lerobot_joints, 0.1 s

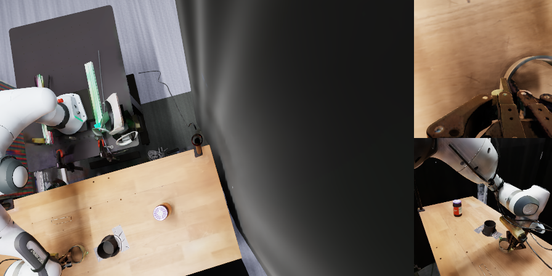R joints -5 50 -4 -78 5 115 -2, 656 -83 27, -25 6 -97, 16 99 2, 4. Camera 452 654 1256, -18 4 -98, 21 98 0
{"j1.pos": -4.9, "j2.pos": 50.4, "j3.pos": -3.7, "j4.pos": -78.1, "j5.pos": 5.2, "j6.pos": 114.9, "j7.pos": -2.1, "grip.pos": 5}

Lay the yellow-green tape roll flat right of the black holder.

{"j1.pos": -4.2, "j2.pos": 52.2, "j3.pos": -4.0, "j4.pos": -75.5, "j5.pos": 5.0, "j6.pos": 113.9, "j7.pos": -0.1, "grip.pos": 0}
